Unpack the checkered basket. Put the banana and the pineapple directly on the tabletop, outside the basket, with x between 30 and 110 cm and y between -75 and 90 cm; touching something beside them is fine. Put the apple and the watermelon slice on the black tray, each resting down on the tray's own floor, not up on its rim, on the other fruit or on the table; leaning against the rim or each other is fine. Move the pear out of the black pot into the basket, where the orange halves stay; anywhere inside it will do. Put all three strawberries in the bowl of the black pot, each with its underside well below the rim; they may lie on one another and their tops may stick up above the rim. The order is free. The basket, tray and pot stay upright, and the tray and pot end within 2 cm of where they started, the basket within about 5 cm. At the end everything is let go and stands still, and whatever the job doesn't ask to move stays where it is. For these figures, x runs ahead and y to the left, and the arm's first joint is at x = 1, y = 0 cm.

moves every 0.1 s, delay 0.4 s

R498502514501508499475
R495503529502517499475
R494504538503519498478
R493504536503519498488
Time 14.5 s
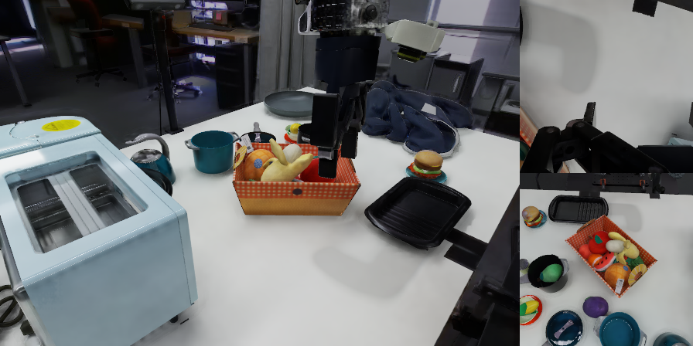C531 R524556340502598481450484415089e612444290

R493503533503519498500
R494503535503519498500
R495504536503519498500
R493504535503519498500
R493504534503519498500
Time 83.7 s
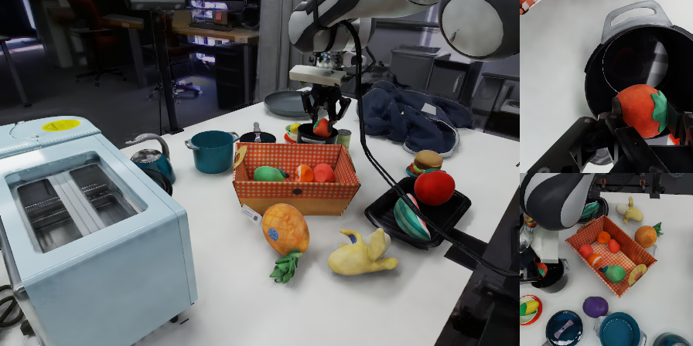C531 R540593459500600500418500557044e571497346

R499508501
R499507501
R500507501
R499506501
R499503501
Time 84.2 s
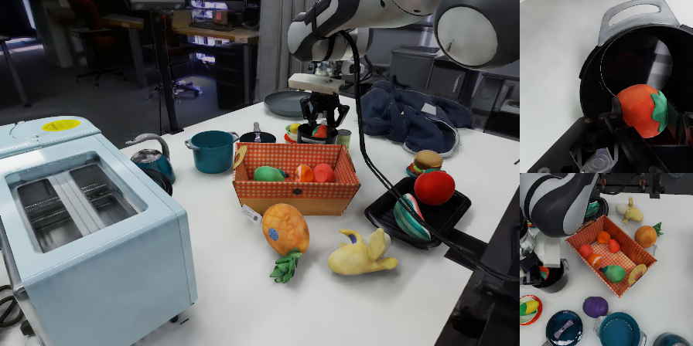C531 R539597459500600500418500558044e571499347

R499501501500500500514
R500501501500500500513
R500501501500500500513
R500501501500500500507
hold
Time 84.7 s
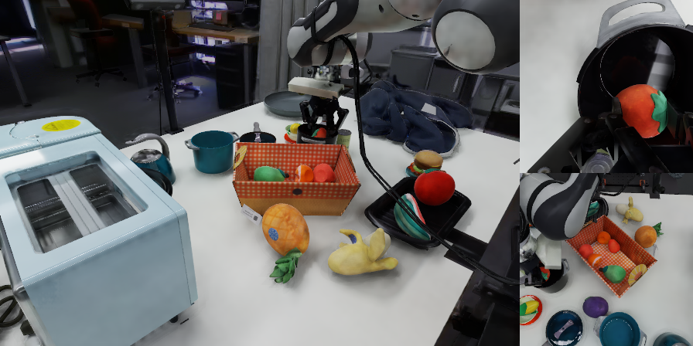C531 R539598459500600500418500558044e570500347

hold
hold
hold
hold
R499477498
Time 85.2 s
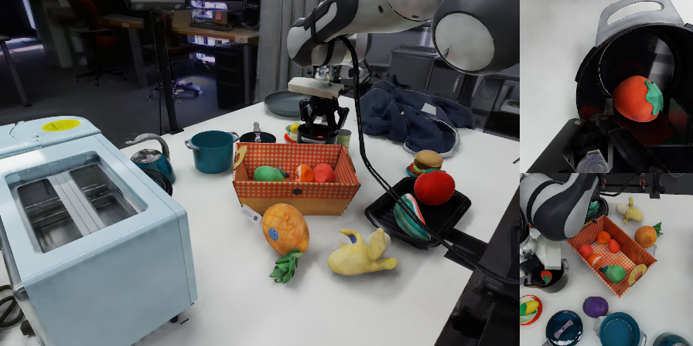C531 R539599459500600500418500558056e571498347

R499453497499498499500
R495453483497496497500
R490473472496495496500
R487498468497493494500
R487497468497492493500
R489490468496492494500
R489491468496493495500
R489496468497494495500
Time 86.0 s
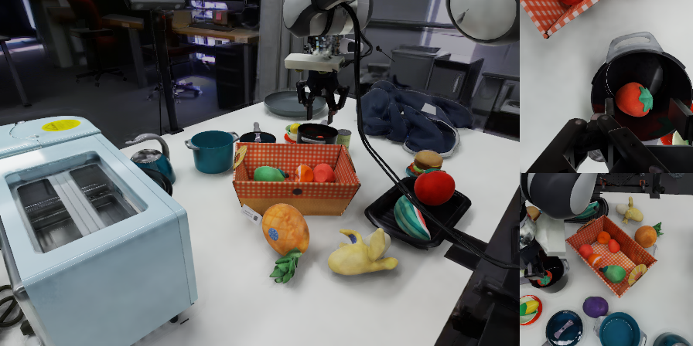C531 R535584450505600496414507551056e570491342

R488497468497494495500
R488495468497494495500
R488494468497495496500
R489495468497495496500
R488496467497495496500
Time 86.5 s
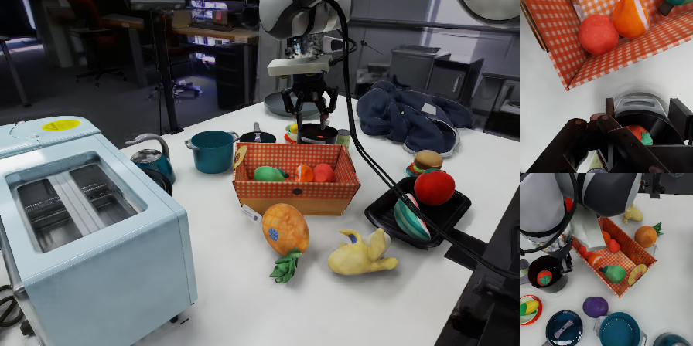C531 R527581434515598490410518539056e565486334

R488497467497494495500
R488498467497494495500
R489500467497493495500
R490501468496492494500
R496501481497495496500
